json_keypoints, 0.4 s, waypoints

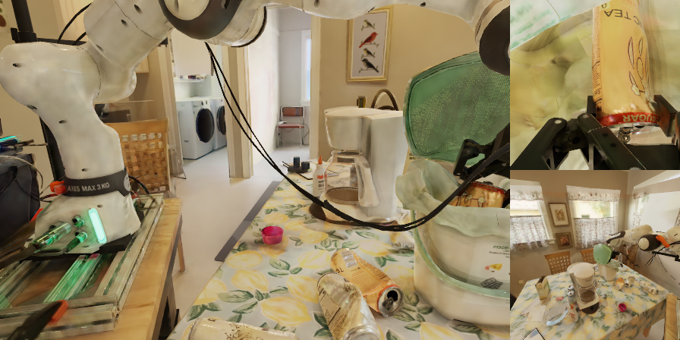R 707 -214 185, 3 52 -85, -79 53 30, 58. Camera 260 -633 383, 12 96 -27, 99 -14 -4
{"arm": {"points": [704.2, -276.3, 287.7, 738.3, -234.8, 173.6, 676.4, -193.3, 196.9]}}

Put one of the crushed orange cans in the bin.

{"arm": {"points": [700.7, -278.4, 257.0, 733.9, -235.0, 143.2, 674.5, -191.8, 169.0]}}
